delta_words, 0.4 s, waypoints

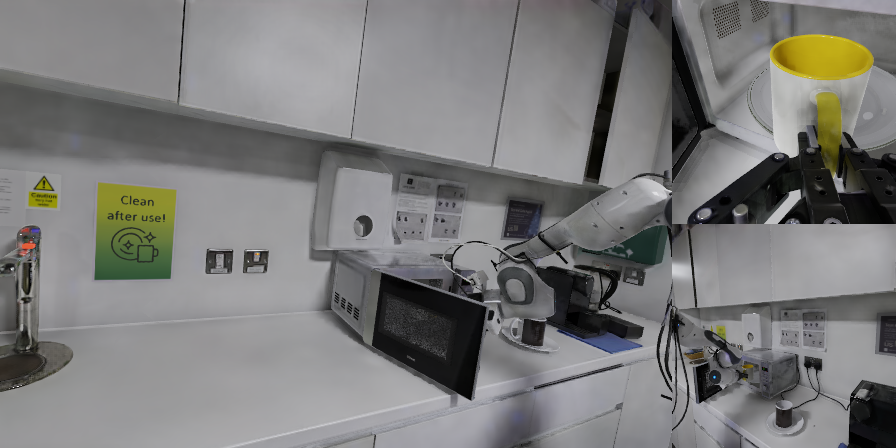R 372 344 1059, -76 33 56, 60 1 80, 14. Camera 484, 1 10 99, 99 -12 0

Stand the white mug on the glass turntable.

R left 56 down 12 away 58 cw 2 tipright 1 close 14
